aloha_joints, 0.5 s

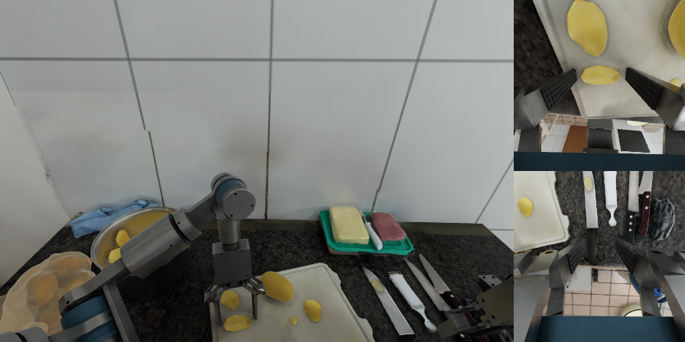R joints 158 -50 -100 -125 95 149 67, 289 -388 140, 26 0 -97, 0 -100 1, 52. L joints -137 -110 143 -73 -42 117 -77, 389 46 16, -20 -4 -98, 16 -99 1, 80. Torso joints 62. Base. Camera 43 4 641, 87 -1 -50, -2 -100 0
[-2.390, -1.912, 2.489, -1.273, -0.725, 2.036, -1.351, 0.86, 2.762, -0.872, -1.747, -2.188, 1.650, 2.596, 1.170, 0.56, 0.062, 0.000, 0.000, 0.000]

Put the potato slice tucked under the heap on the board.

[-2.440, -1.904, 2.496, -1.279, -0.795, 2.054, -1.388, 0.88, 2.762, -0.872, -1.747, -2.188, 1.650, 2.596, 1.170, 0.58, 0.062, 0.000, 0.000, 0.000]
